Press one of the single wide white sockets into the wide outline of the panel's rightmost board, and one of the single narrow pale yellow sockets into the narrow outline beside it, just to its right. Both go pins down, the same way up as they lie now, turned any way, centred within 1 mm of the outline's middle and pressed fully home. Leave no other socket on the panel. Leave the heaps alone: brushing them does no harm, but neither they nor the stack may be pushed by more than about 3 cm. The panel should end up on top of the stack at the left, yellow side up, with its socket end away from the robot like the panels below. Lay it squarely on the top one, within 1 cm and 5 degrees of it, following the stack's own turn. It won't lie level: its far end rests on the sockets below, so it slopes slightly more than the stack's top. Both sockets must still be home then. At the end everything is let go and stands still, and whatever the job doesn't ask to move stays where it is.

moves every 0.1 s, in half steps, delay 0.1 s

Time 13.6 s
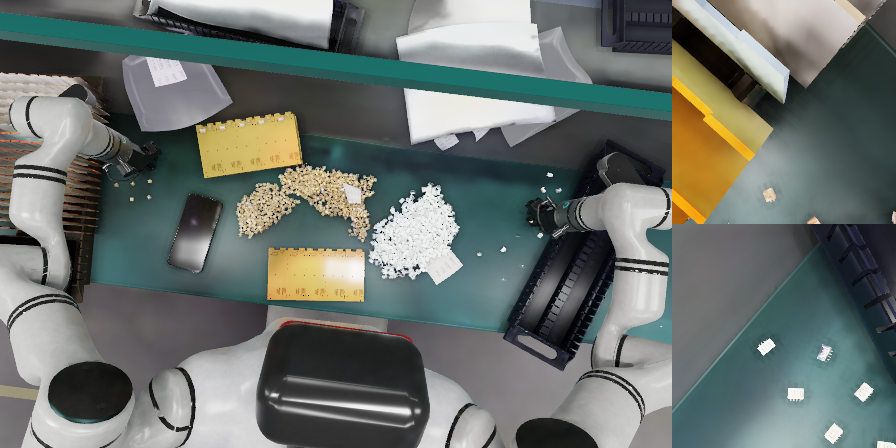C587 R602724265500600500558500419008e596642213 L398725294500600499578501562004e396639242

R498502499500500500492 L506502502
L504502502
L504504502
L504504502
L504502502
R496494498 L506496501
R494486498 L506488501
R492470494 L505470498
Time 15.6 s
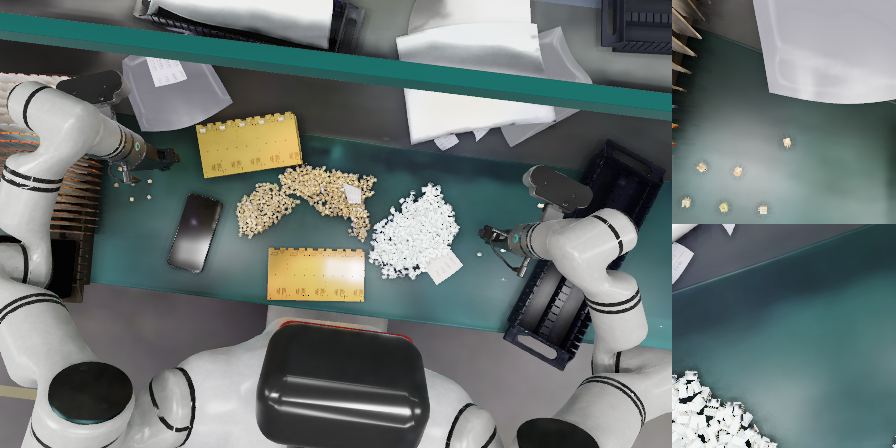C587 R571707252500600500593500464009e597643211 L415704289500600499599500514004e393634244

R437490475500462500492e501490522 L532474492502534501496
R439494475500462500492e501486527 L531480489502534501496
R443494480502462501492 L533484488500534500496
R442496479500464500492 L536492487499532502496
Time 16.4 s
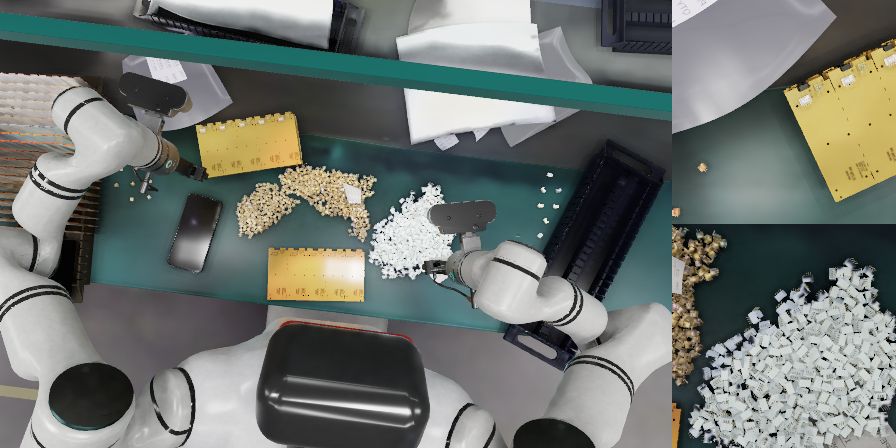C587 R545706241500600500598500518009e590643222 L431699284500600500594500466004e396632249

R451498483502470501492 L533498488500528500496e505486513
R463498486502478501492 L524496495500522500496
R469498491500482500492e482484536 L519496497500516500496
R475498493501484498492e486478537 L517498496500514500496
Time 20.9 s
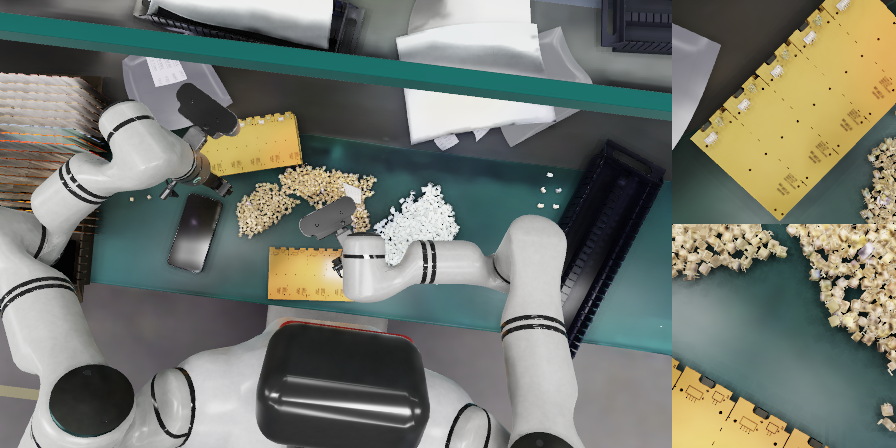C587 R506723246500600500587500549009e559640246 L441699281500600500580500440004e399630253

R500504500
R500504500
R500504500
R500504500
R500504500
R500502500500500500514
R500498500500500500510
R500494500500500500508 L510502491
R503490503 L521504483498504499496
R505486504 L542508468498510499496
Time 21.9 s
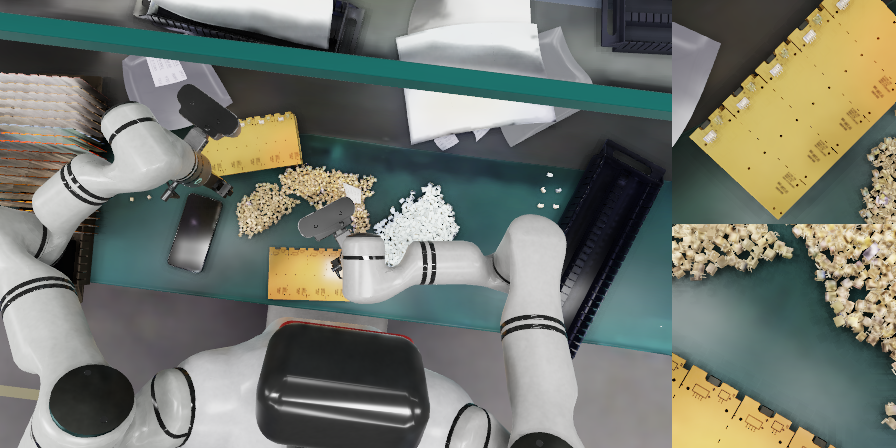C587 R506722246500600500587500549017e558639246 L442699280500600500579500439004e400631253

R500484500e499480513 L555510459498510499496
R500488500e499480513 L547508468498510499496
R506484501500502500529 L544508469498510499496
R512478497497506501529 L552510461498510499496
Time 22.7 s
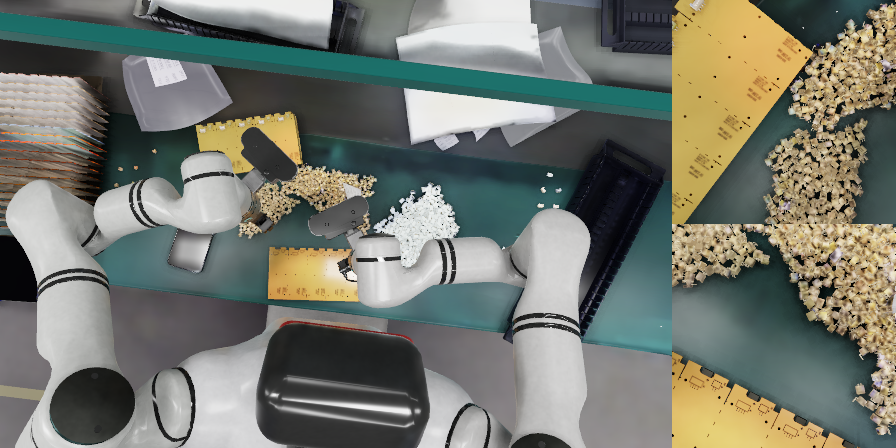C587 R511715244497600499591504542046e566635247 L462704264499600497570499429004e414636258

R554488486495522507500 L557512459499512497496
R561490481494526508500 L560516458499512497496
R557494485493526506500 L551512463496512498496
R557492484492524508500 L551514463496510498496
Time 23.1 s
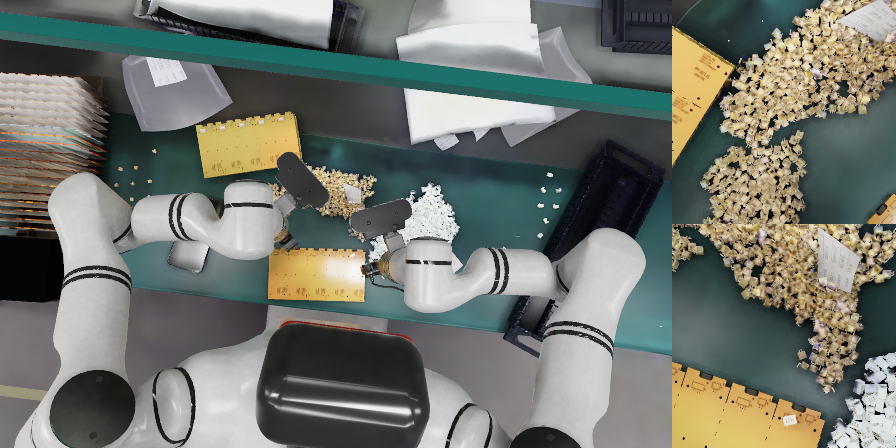C587 R522713241492600496596509527046e581634239 L473706256499600496564497423004e424639259

R563490481493528510500 L555518459498512499496
R557494484495524507500e567496436 L548514464499512497496
R552494486496522505500e557496435 L548514464497510497496
R549492482495522507500 L548518464498510499496
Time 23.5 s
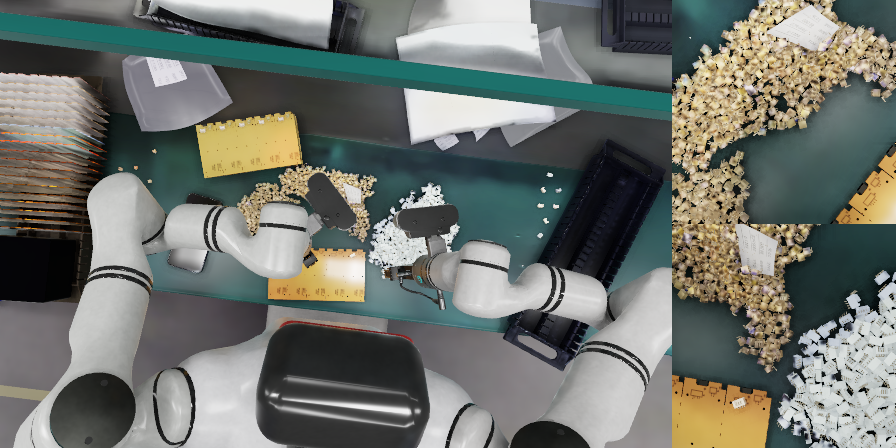C587 R532711238485599495598515511046e594633228 L482710250499600495558496419004e433641259

R547494483494520504500 L548514464498510499496e544496504
R531496489497514503500 L539510471499508497496e534490506
R516498494498508504500 L532508477499508497496
R511498496498506504500 L527508479498506499496
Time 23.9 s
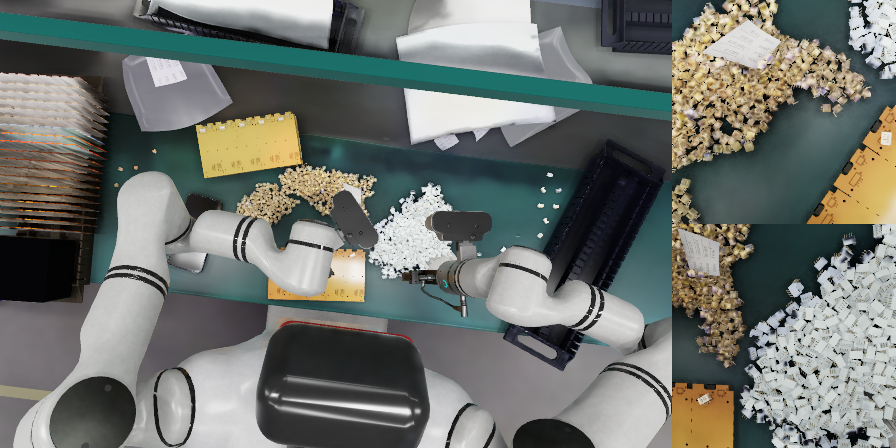C587 R539710236482598494598518501046e601630219 L489712244499600494553495415004e440641259

R510498498 L523508482
R508498497499504502500 L520506485498504499496
R505498498 L516504489e512480512
L513502490e511476516
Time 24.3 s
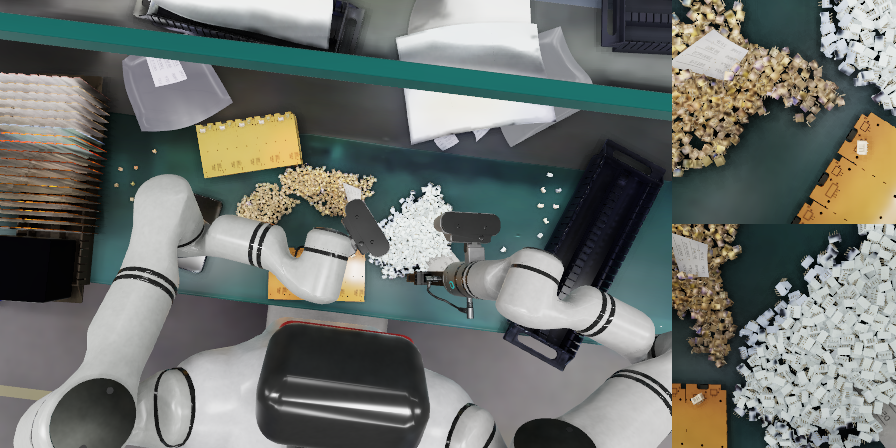C587 R541710235481598494598519499046e603629217 L493714241499600493551494414004e444640259

L511502494501502498496
L513504490500504500496
L514504489
L510502491e506488507
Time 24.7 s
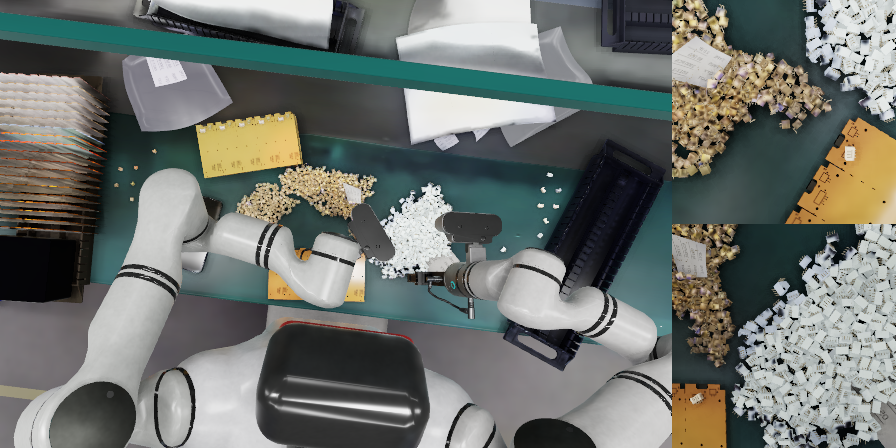C587 R541709235481598494598519498046e603629216 L495714240498600493549495413004e446638260

L504500495e499488508
hold
hold
hold
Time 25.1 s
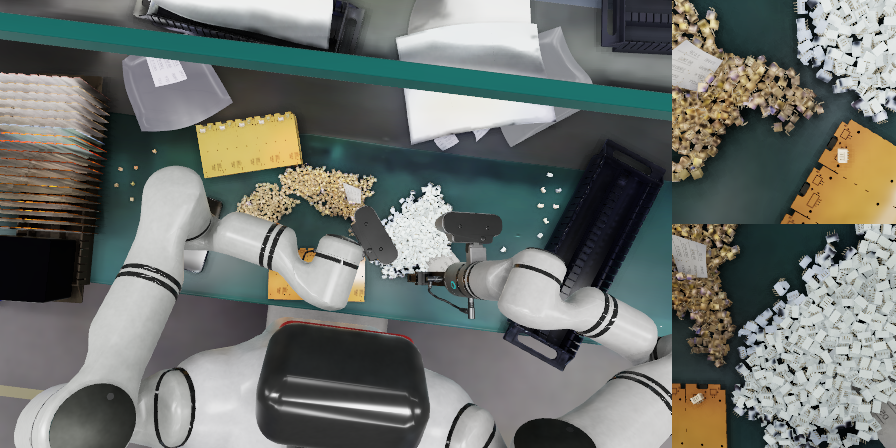C587 R541709235481598494598519498046e603629216 L495714239499600493549495413004e448637261

hold
L513500506
L525500513503500499496
L547500523505500498496
L562502527508502497496
L541500516e534470506
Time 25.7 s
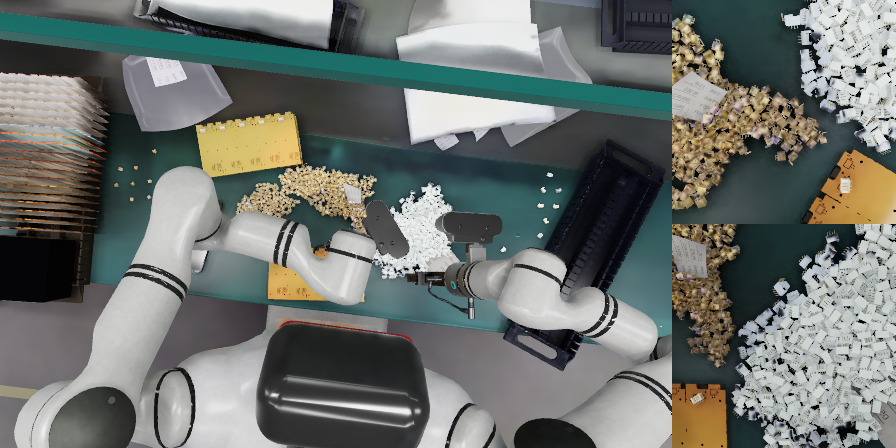C587 R541709235481598494598519498046e603629216 L503715244499600497550498413004e453634261

L536500512e532466507
L537500525504500500496
L532500516
L515506500
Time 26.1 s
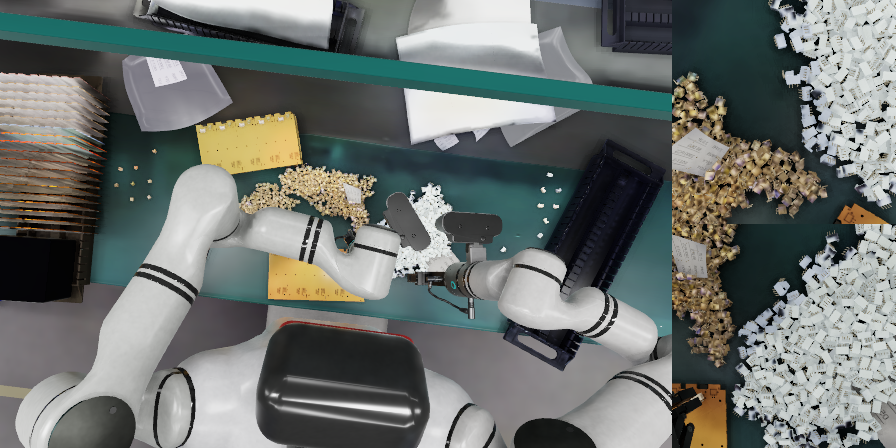C587 R541709235481598494598519498046e603629216 L510715247500600499549499413004e459630261

L508512501e512484503
L504516500e509482504
L503516503
L501520503
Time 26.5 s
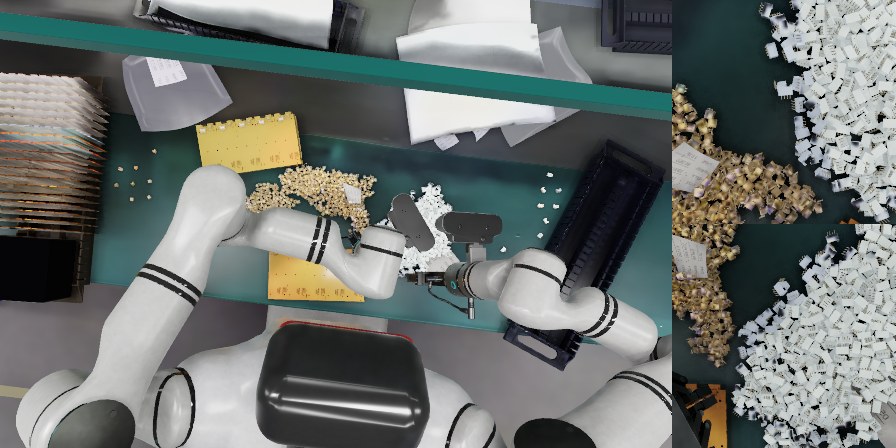C587 R541709235481598494598519498046e603629216 L511718248500600499549499413004e460628261

L501522498
L500514496
L500512496e507486503
L501514498e509484504
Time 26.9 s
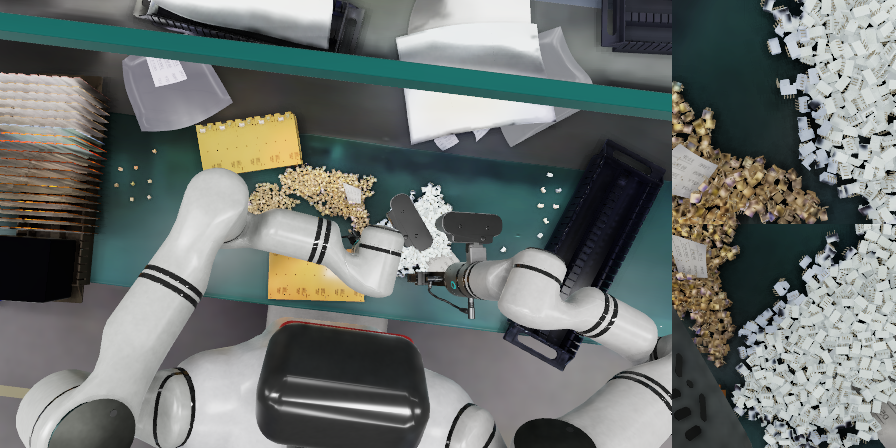C587 R541709235481598494598519498046e603629216 L511721247500600499549499413004e461629261

L501512503
L501512503
L502514501
L501510498
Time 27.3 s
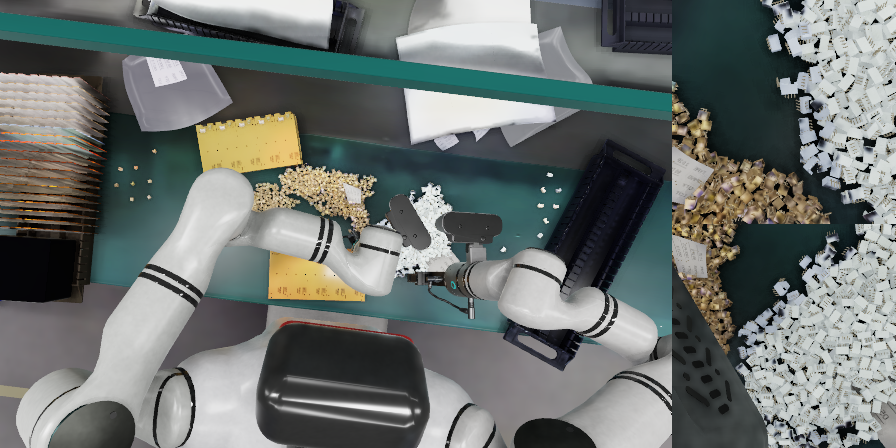C587 R541709235481598494598519498046e603629216 L511723248500600499549499413004e462627261

L501504498e506492501
L501504498e506492502
L501504498
L501504498
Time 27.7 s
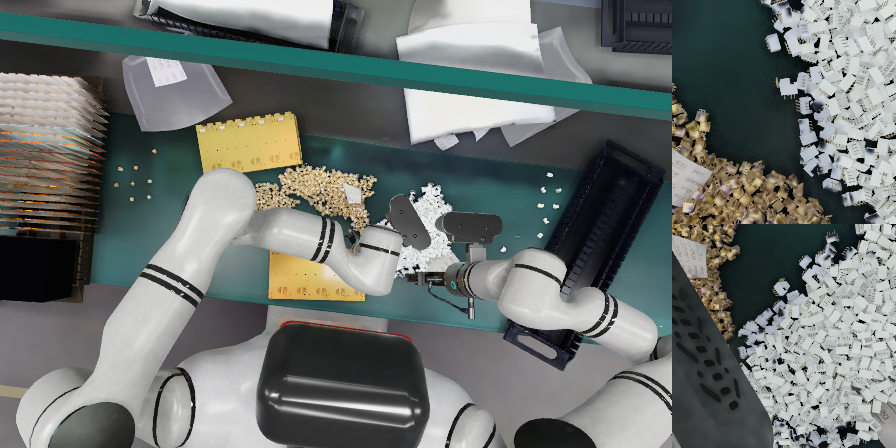C587 R541709235481598494598519498046e603629216 L511724248500600499549500413004e462627261

L501504498
L501504498
L501504498
L501502498500500500514
L501500498500500500510
L501494498500500500507
L499492502
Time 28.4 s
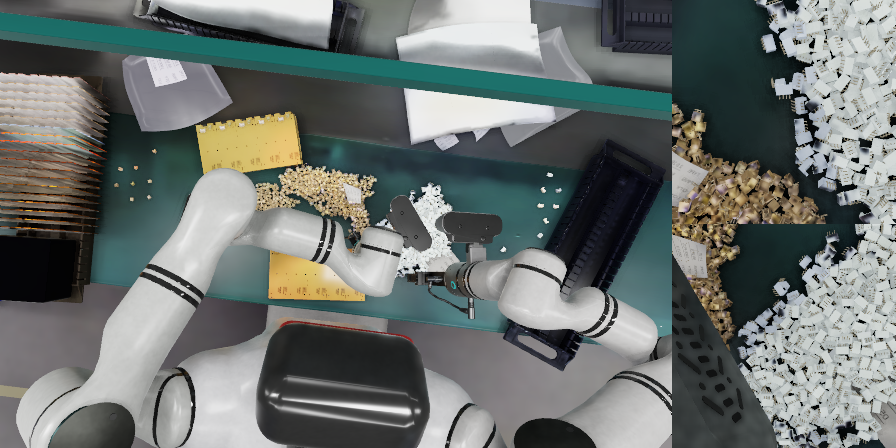C587 R541709235481598494598519498046e603629216 L511723247500600499549499413011e462626261

R498502499 L497486501e505476509
R497502501 L498484499e505472509
R489502500 L497476503501498498534
R481504498 L490470502501494498534
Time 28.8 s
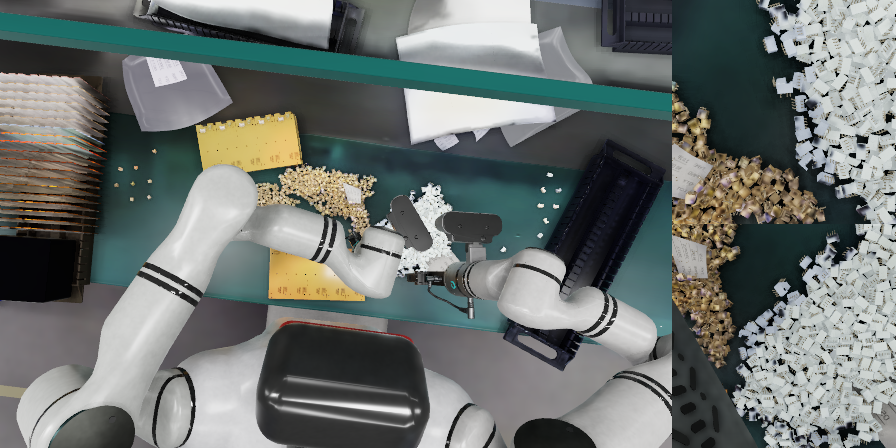C587 R540710235480598494598519497046e603630217 L511720247501600499549499413024e461622263

R471504501503500499500 L475470502498484499522
R467504501 L462476501497478497505
R462504501 L450484500497472497500
R462506501 L443490501497466497500
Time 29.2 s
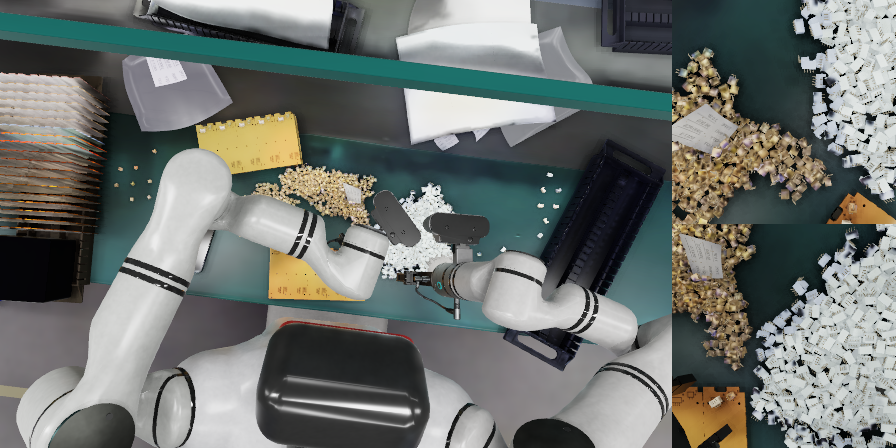C587 R534711235481598495598519496046e599634221 L504714246503600498562496422045e454620267

R461506500504498500500 L438492501495466496500
R461506500 L439492500495466496500
R461504500 L443496497495466496500
R462506501502498501500 L443498495495466496500
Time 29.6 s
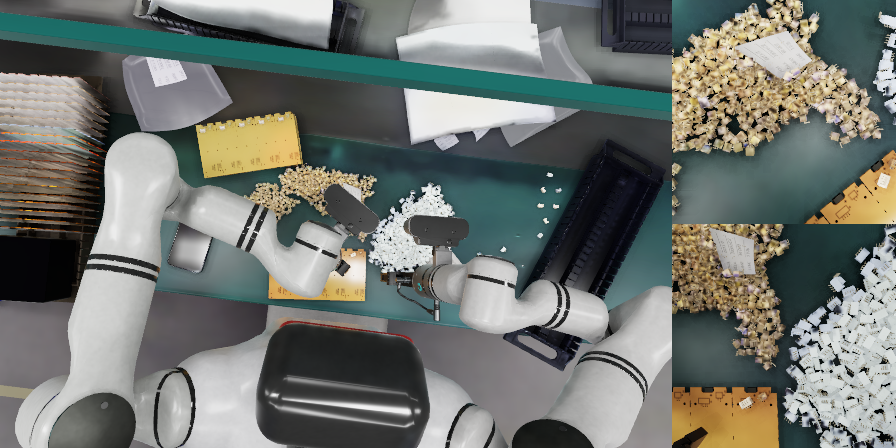C587 R526712235481598496598519497046e593638225 L492713245507600496580492440045e439621269

R463506499504500500500e464528513 L446502489495466496500
R463506499e462528512 L447504486496466494500
R459504499 L449506482496466494500
R461506500 L448508484495466496500
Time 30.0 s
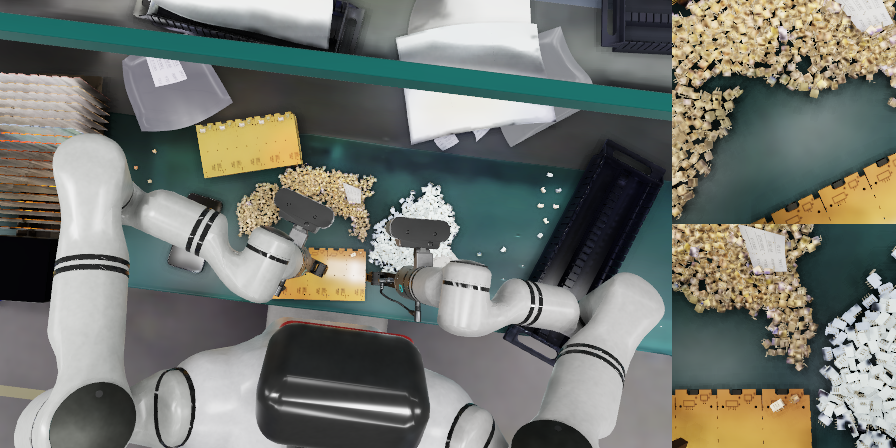C587 R519713235481598498598519496046e586643228 L481713242512599495592487463045e424623267

R465506500504498500500 L453508484495468496500
R470504500 L459506484495472496500
R476502500 L469506486497478497500e446520470
R480502500 L474504491497482497500e456518472
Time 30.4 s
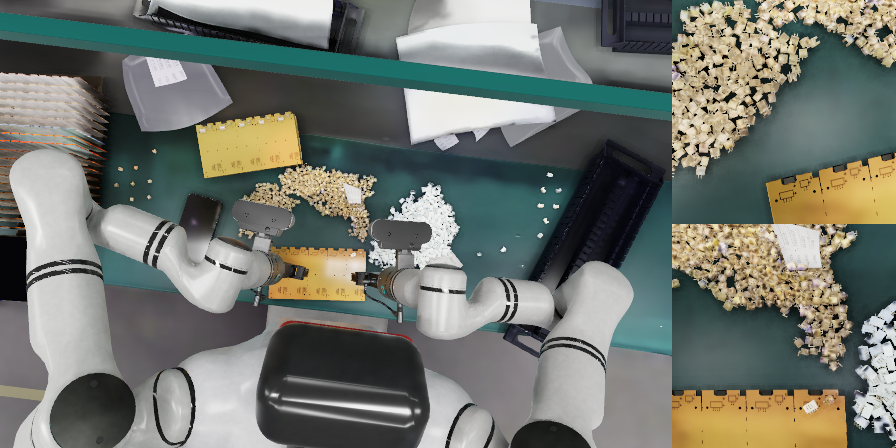C587 R513714235481598500598519497046e580646231 L473714239516599495597483482045e412626263

R485502500 L477504492496486498500
R487502501 L483504495498488499500
R491502500 L487502494499490497500
R491502500 L485502494499490497500
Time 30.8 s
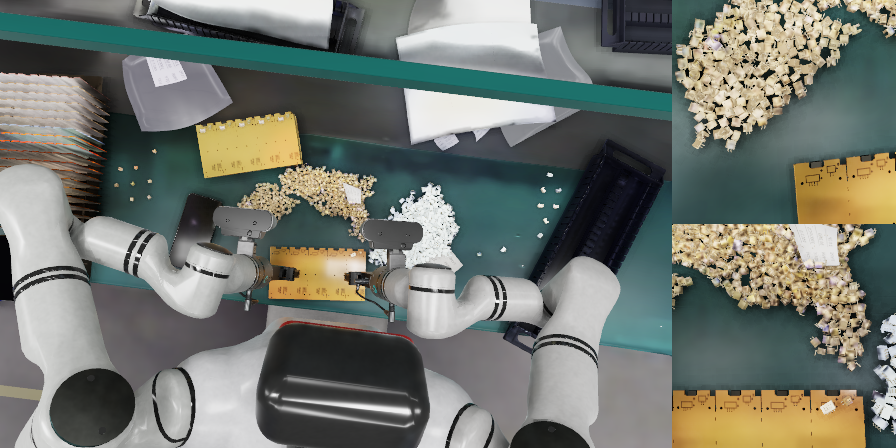C587 R510715235481598500598519497046e577647232 L469715238518598495598482491045e405628259

R491502500 L485502495498490499500
R489502500503500499500 L485502494498490499500
R492502499e488510497 L491502496500492500500
R496500500 L495502496
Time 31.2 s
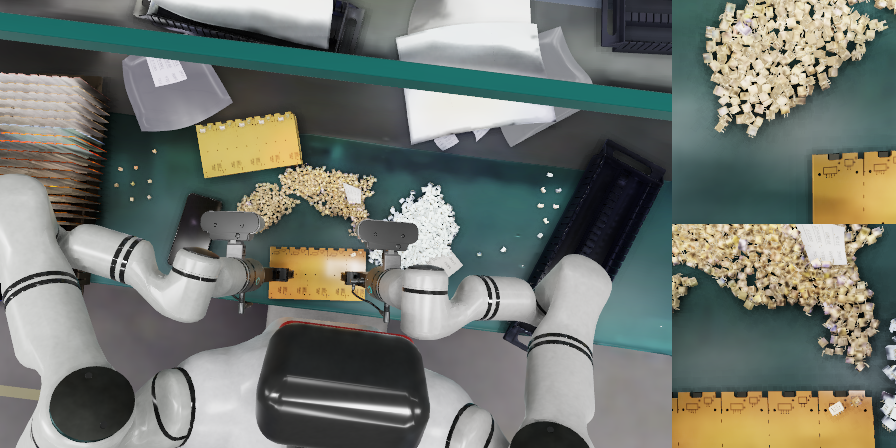C587 R509715235481598501598519497046e575647232 L467715237519598496598481497045e402628256

Le495508491
hold
hold
hold
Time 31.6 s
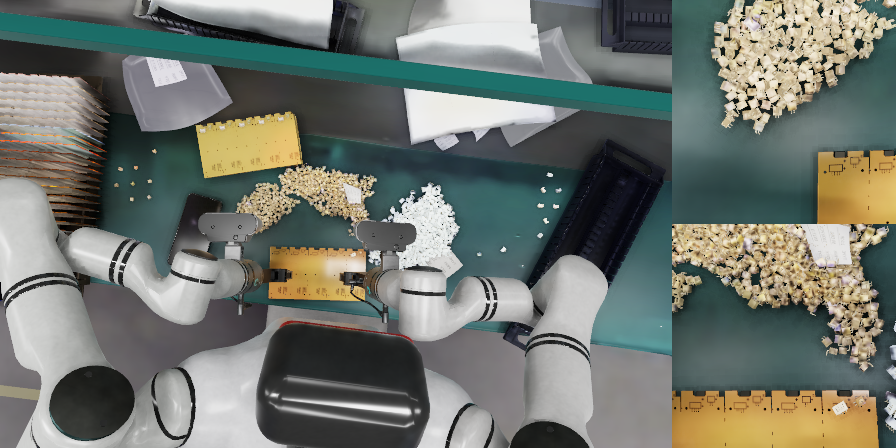C587 R508715235481598500598519497046e575648232 L466715237519598496598481498045e401629255

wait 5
R502512501 L502512501
R502526501500498500500 L504524502
R503528499 L503528499
R503524499 L501524498
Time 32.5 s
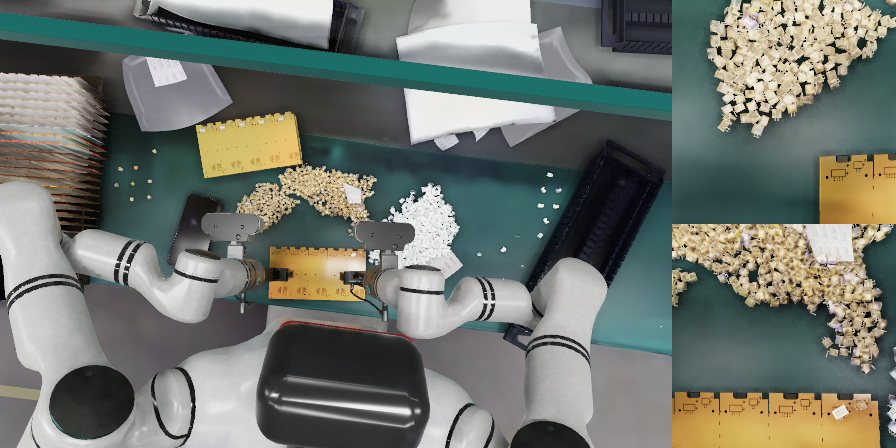C587 R508719236481598500598519498046e575649231 L467719237519598496598481497045e401631254

R500516500 L501518498e495518482
R498512499 L503512499e496518483
R492508499 L507508499
R488506497 L511506500
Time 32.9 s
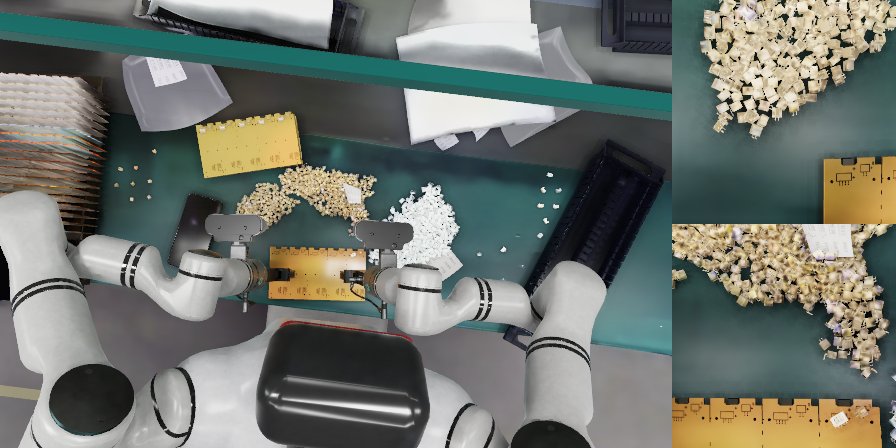C587 R508722236482598501598519498046e575650230 L467722236519598496598481497045e402635252

R483500499 L515500500
R483494499 L517494501
R477488499 L522488501
R470482500 L528484501
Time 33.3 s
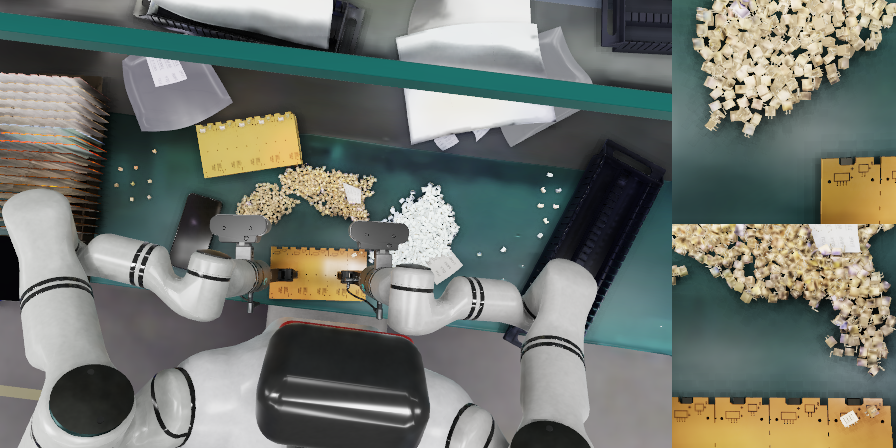C587 R507721236484599501599516497048e572650231 L468721237516599496599484498046e404636253

R472478499499498506500 L526478500e511504505
R475472498500498509500 L527472499499500493500e504502502
R475470498501498507500 L525470498500500491500
R474468500501498507500 L525470498500502491500
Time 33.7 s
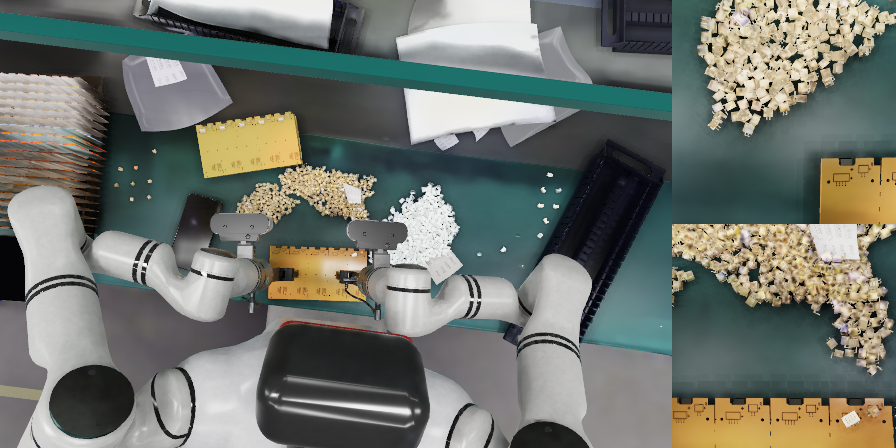C587 R507718236485599501599515497049e571650232 L469717237515599496599485498048e406636254

R472478499500498509500 L522480501501500494500
R473488497500498509500 L523490501501500494500
R473490497500498509500 L524494500501502492500
R475492498500498509500 L524494500500500491500
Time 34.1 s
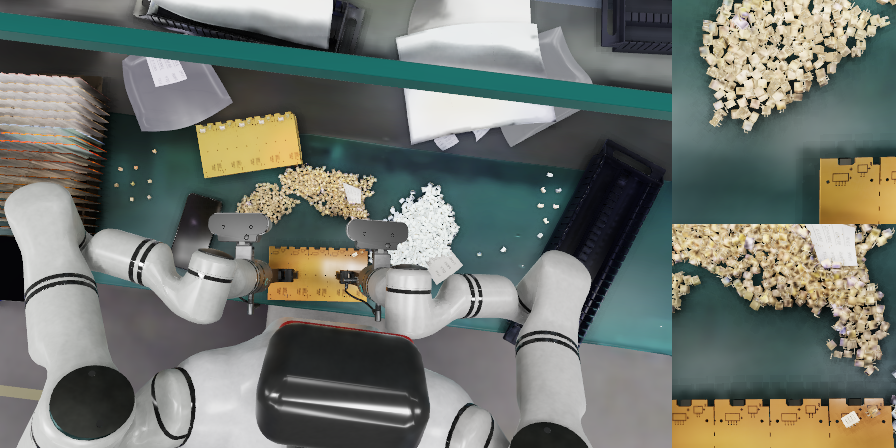C587 R507716236485599501599515497049e570649234 L469716237515599496599485498048e406635255

R475492498499498508500 L524494500500500491500
R475492498499498508500 L524492500500500491500
R474492500500498509500 L524492500501500492500
R474492500500498509500 L524494500501500494500
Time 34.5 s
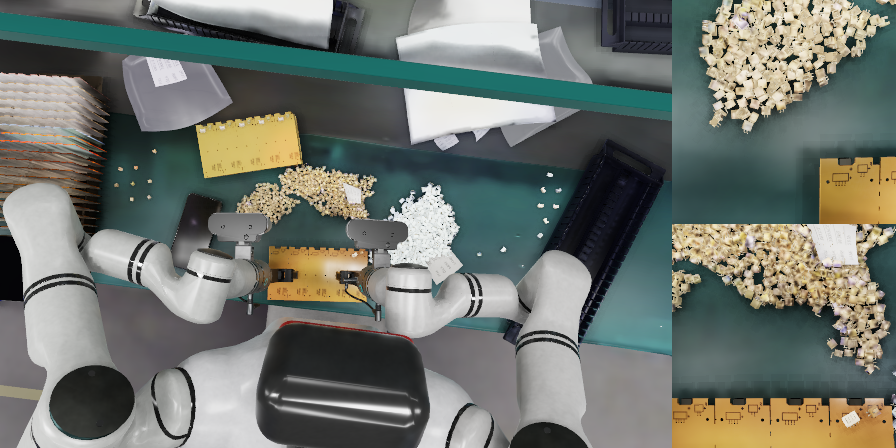C587 R507716236485599500599515497049e570649234 L469716237516599496599484498048e406635254

R475492498500498509500 L524494500499500493500
R473492497500500509500 L524494500499500493500
R468490508500500509500 L518492510501500492500
R464490517500498509500 L514490519501500492500
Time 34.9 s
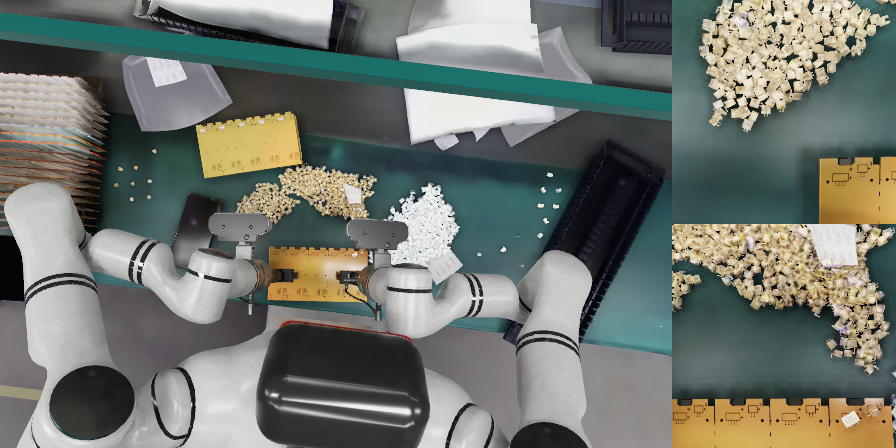C587 R507716237485599500599515497049e569648235 L468716237515599496599485498048e405634255

R452486536500498509500 L502486540500500491500
R443482551500498509500 L494484554499500493500
R437478560503498508500 L486482562502496494500
R438478558505496509500 L488480562505496493500
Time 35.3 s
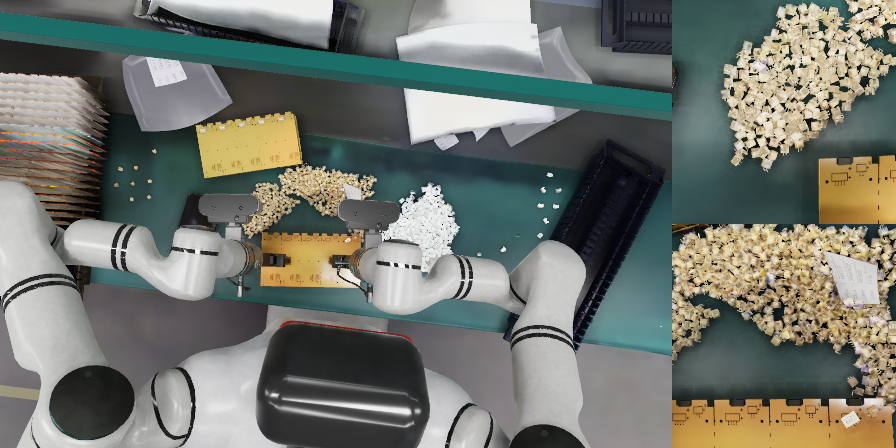C587 R502714247485599501599515497049e565646239 L463714247515599496599485498048e399627254

R446480544505496509500e475470533 L496484549503498493500
R446478544505496509500e477466533 L495484546505496493500e475482487
R445476557508492508500 L494478554508494492500e474482484
R445476552509494510500 L494480550508494492500
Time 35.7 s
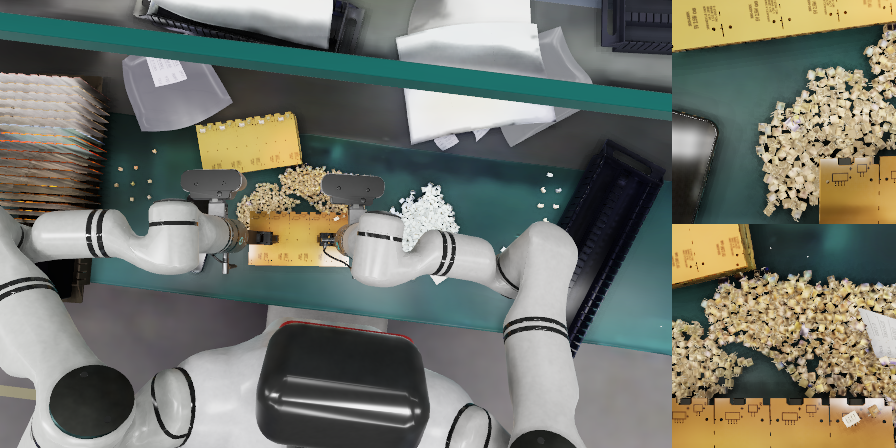C587 R496711258485599504599515501049e559640245 L458711258515599500599485499048e394621253

R444478550509494510500 L493482547509494493500
R441478555509492508500 L490480552509494493500
R444476550509494508500 L494480550509496493500
R442478549509492508500e471466522 L494482550509494493500
